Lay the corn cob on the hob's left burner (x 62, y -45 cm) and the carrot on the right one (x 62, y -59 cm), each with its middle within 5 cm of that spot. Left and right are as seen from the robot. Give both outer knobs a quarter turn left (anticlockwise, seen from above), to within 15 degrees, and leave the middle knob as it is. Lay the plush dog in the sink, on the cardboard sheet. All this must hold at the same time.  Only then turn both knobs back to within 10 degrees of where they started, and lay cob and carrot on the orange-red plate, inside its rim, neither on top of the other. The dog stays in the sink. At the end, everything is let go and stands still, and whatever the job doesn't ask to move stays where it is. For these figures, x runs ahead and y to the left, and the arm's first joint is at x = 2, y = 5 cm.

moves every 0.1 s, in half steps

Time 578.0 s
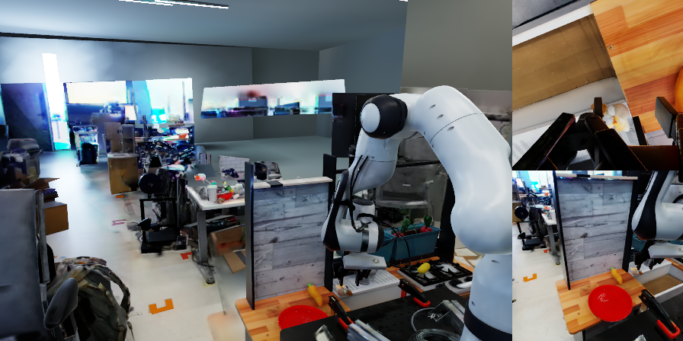C513 R585669512497597522400498499055e592512447

R413512496526468499500
R421518501528470498500
R446518498522478497500
R456516506521480498500
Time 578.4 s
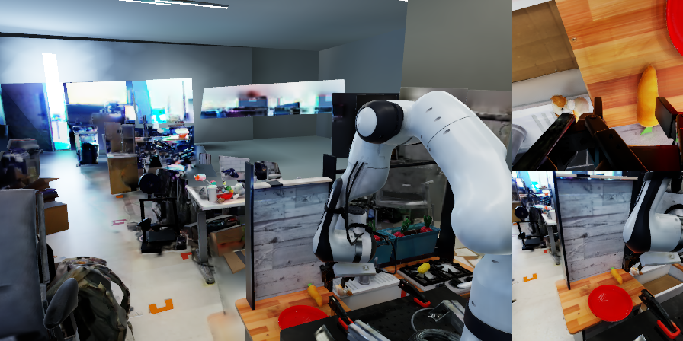C513 R573671512493595531401497487055e590516448

R461514514521482498500
R465510519519484499500
R468510517518486498500
R473510514516486499500
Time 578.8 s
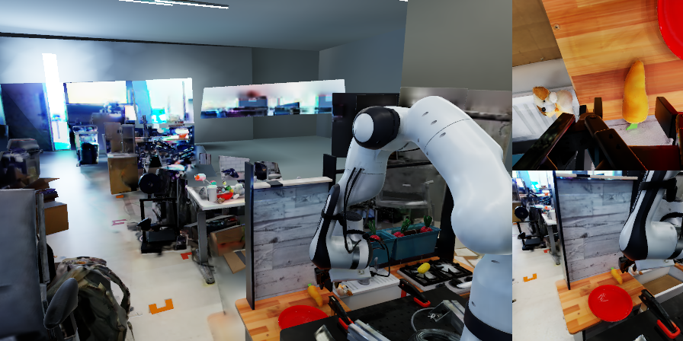C513 R568673514491593536402497481055e589520449

R476508511515488497500
R477508509513488498500
R478506507513490498500
R478504507513490498500
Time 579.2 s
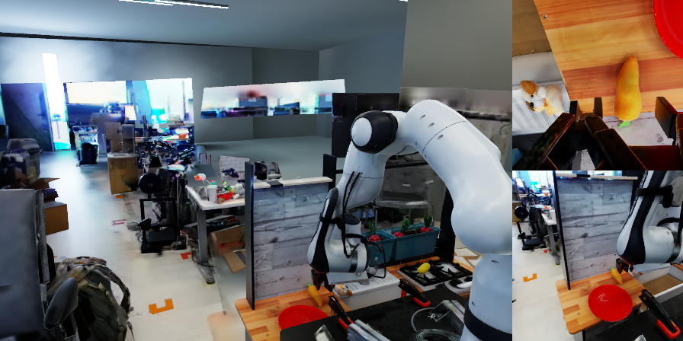C513 R565674516489592538403498478055e588523450

R480504506513490498500
R486502505511490498500
R491500501509492496500
R494498499508494497500
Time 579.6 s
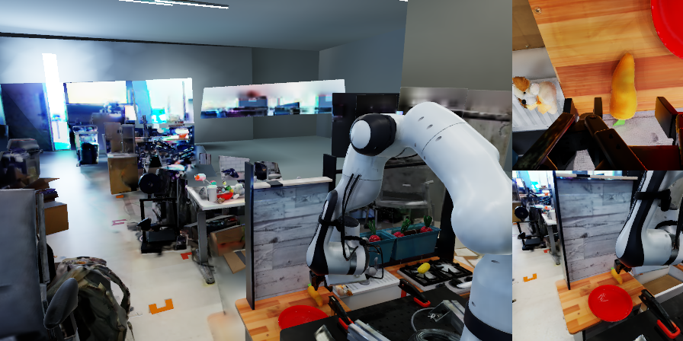C513 R564675517488591540403498476055e588524451

R496496498508494497500
R496496498508494497500
R496498498508494497500
R497498495506496498500
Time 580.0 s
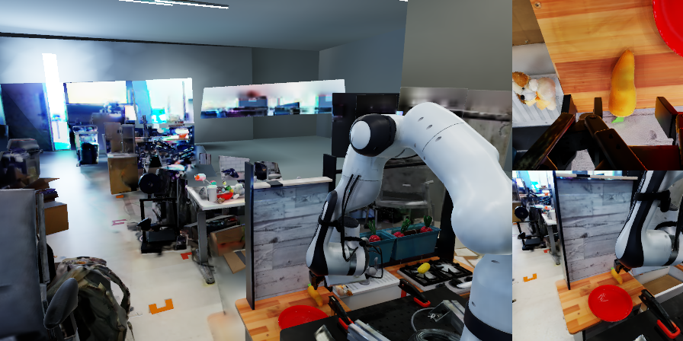C513 R563674517488590541403499474055e587525451

R498500494
R501500494
R504498495
R505496497
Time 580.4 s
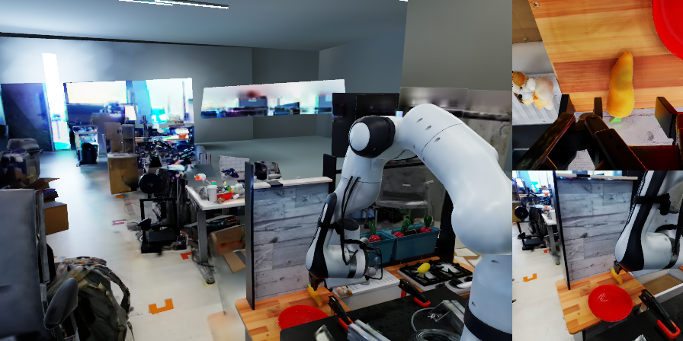C513 R563675517488590543404500473055e587526451

R503496498
R503496498
R502496499
R502496499
R496522512500504500500
R490542524500506500500
R489546527500506500500
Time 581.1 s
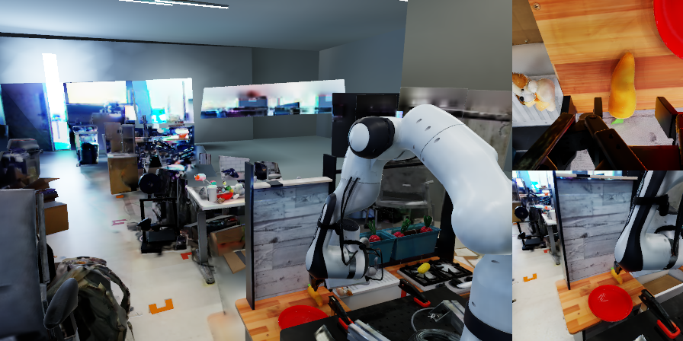C513 R563676517488590543403499475055e587527451

R485560532
R486564533
R490556531499504498500
R491554530
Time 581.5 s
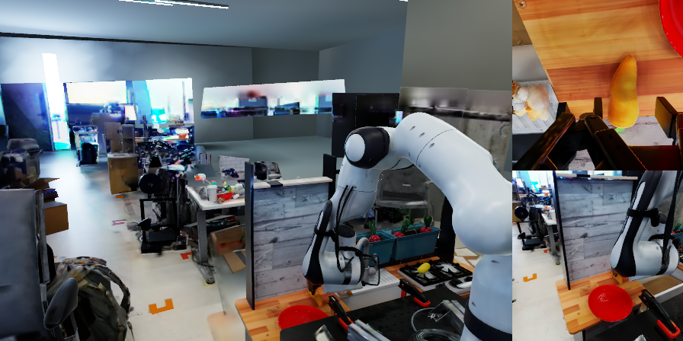C513 R562682520489589544403500476055e585533452

R492548527
R490544524
R492536520
R494534519
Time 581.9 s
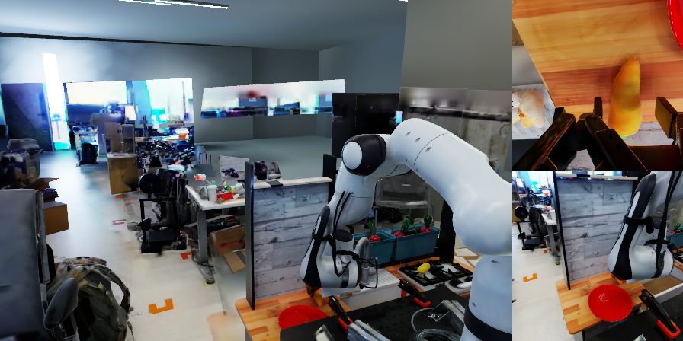C513 R561685522489589544403500476055e584537453

R495532518
R495534518
R495534518
R494532516
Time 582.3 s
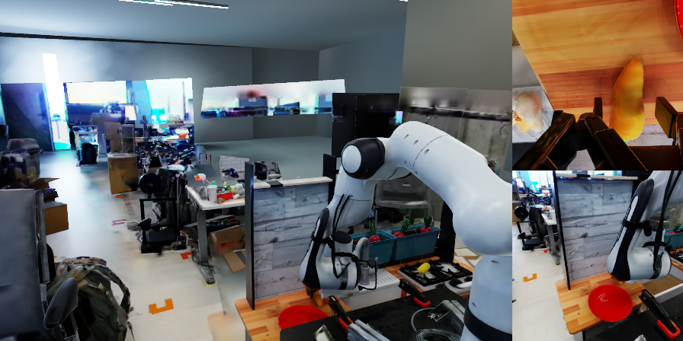C513 R561687523489589544403500476055e584540453

R495528513
R495524511
R496520508
R496518508
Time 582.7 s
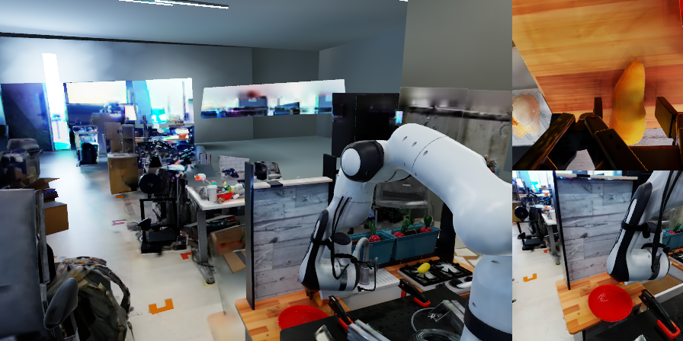C513 R560689524489589544403500476055e583541453

R497514507
R498510504
R498506501
hold
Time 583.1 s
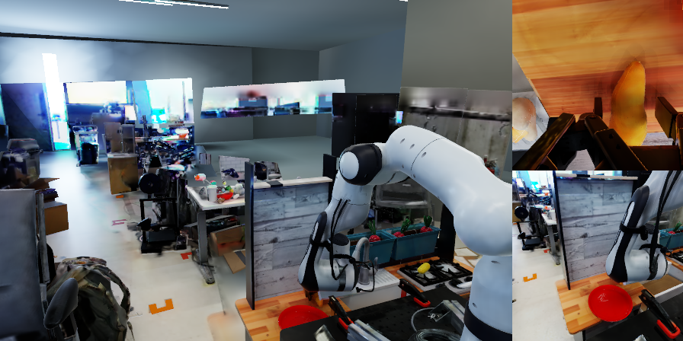C513 R560691525490590543403500477055e582543453

hold
hold
hold
hold
R502498499500500500460
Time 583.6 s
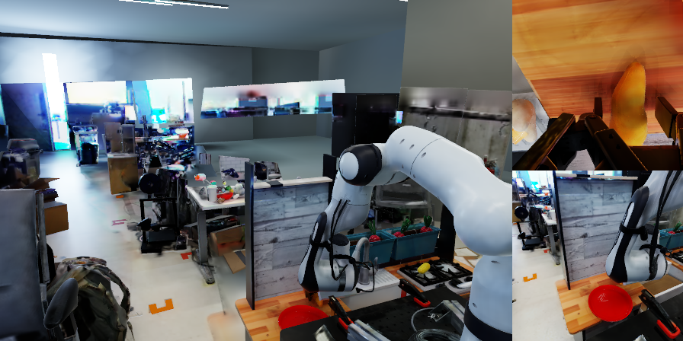C513 R560691525490590543403500477053e582543453

R502498499500500500460
R502498499500500500460
R502498499500500500460
R502498499500500500468
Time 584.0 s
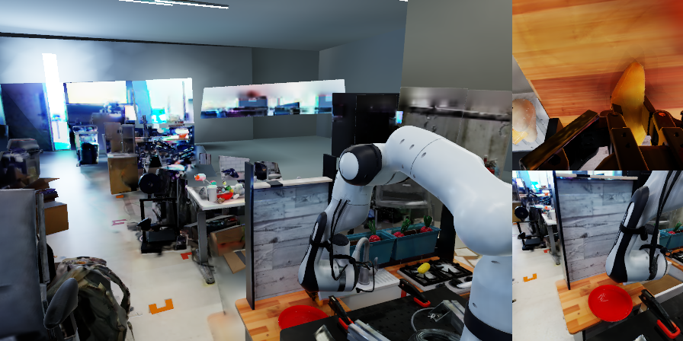C513 R560691525490590543403500477023e582543453

R502498499500500500477
R502498499500500500477
R502498499500500500477
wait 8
R516466467494502499490
R534434436487506499490
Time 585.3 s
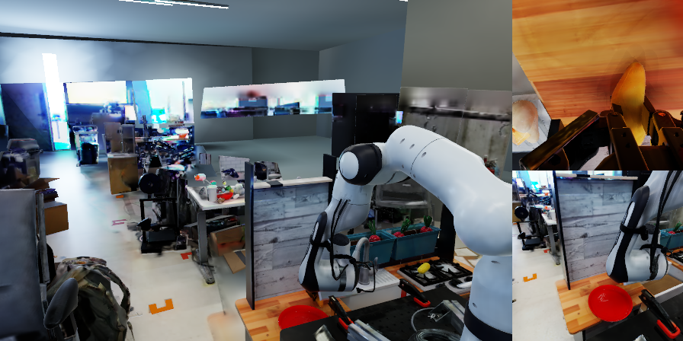C513 R561690523491590542403500478023e582541453

R547404410482508498490
R553382394479508497490
R569378395476512500490
R585382401474516501490
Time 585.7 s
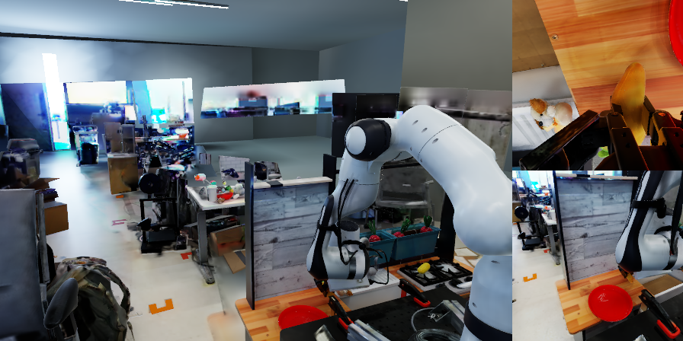C513 R570678512495593536402501483023e585525450

R596408435479522502490
R598436467484524501490
R595460491489526502490
R565478499492520503490
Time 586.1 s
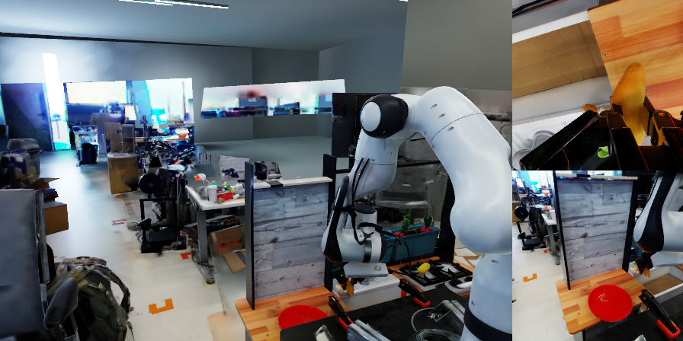C513 R586668508499596529400500495023e593512447

R560488510495520503490
R563492518495520503490
R573492525495522503490
R556492525497518502490
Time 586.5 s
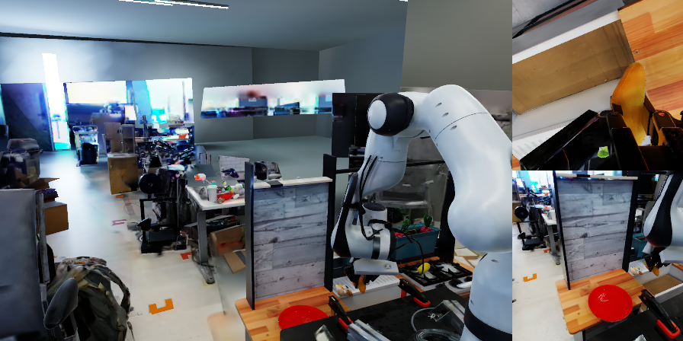C513 R597668509501596528400500505023e598511448

R559490533497518502490
R561490536497520502490
R569492540495524503490
R554492536498518504490
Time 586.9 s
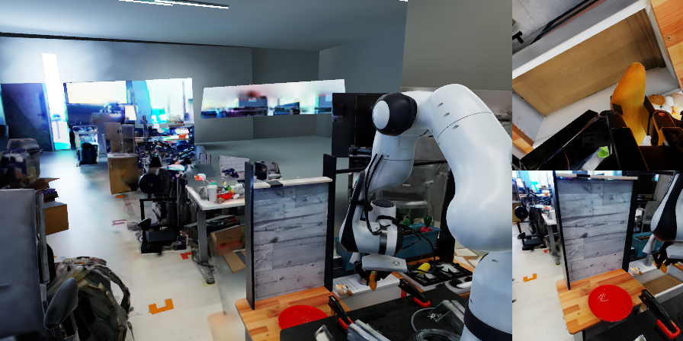C513 R608667512504597526401500515023e602511449

R557494538498518504490
R563494539498520504490
R572496543495524503490
R556496539498518504490
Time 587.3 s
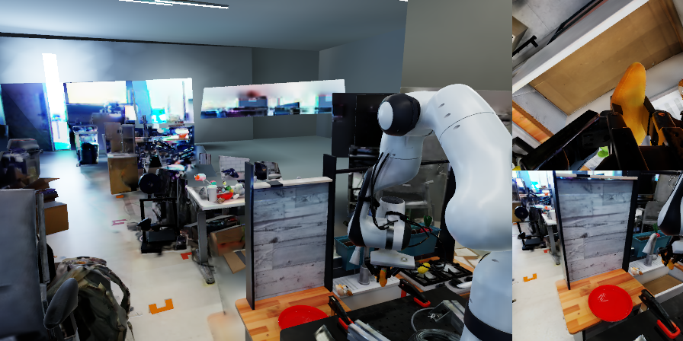C513 R619666516507597524403500526023e606511449

R558498543498518504490
R561500543498520504490
R573502547497524502490
R558504543498518501490
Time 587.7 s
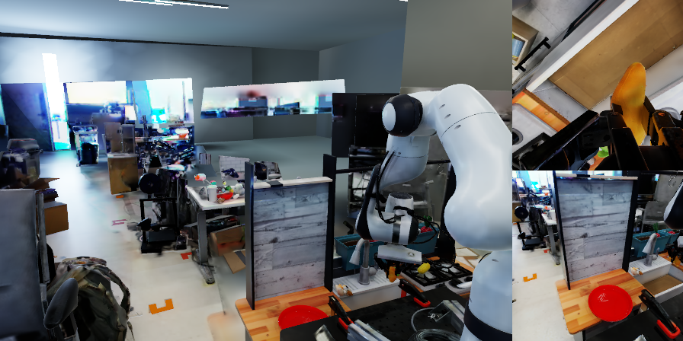C513 R630665519508597522407500536023e609511450

R560508546498518501490
R563514549497520502490
R573516554497522502490
R560516549498518501490
